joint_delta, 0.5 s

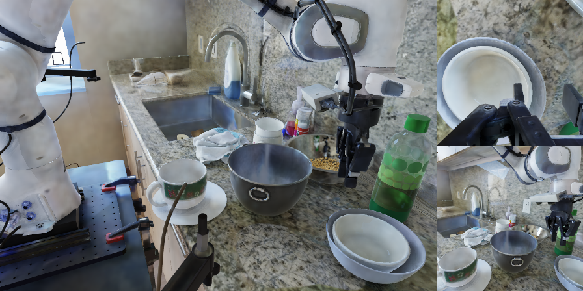R joints -6 33 -25 -95 7 124 -2, 588 -334 317, -9 -12 -99, 49 86 -14, 41. Camera 160 -680 631, 35 82 -45, 92 -39 0

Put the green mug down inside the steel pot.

R561300468246424575540499
